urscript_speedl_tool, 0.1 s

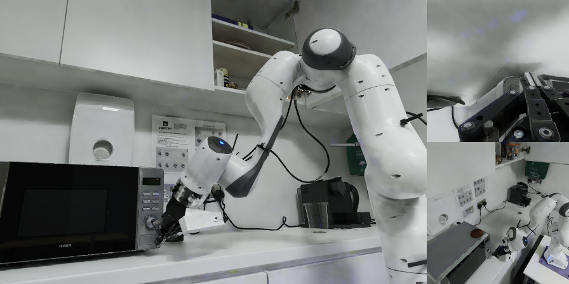R -155 83 760, -53 70 49, -67 2 -75, 0. Camera 119, 1 -26 97, 100 4 0

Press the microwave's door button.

speedl(in_tool([-0.019, -0.010, 0.018, 0.00, 0.00, 0.00]), a=5)
rq_move(255)
